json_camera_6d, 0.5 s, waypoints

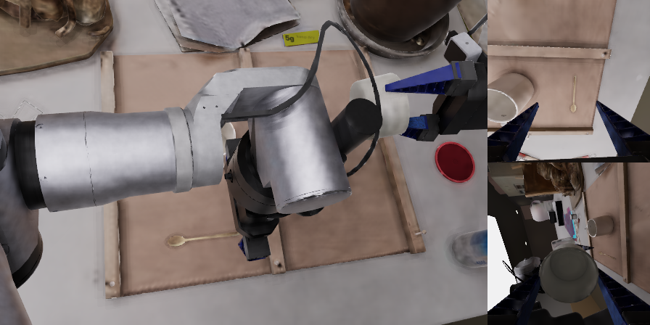R 194 -77 542, -99 -3 11, 8 44 89, 85. L -10 73 609, -16 34 93, 19 93 -31, 102. Camera 700, 18 -32 -93
{"right": {"position": [0.194, -0.077, 0.542], "rotation": [0.070, -0.896, 0.438, 0.084, 0.443, 0.893], "gripper": 0.085}, "left": {"position": [-0.010, 0.073, 0.609], "rotation": [0.968, -0.128, 0.215, 0.191, 0.931, -0.310], "gripper": 0.102}}

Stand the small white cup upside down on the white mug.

{"right": {"position": [0.140, -0.087, 0.503], "rotation": [0.024, -0.863, 0.504, -0.174, 0.493, 0.853], "gripper": 0.065}, "left": {"position": [-0.036, -0.028, 0.493], "rotation": [0.876, -0.388, -0.287, 0.277, 0.891, -0.361], "gripper": 0.103}}
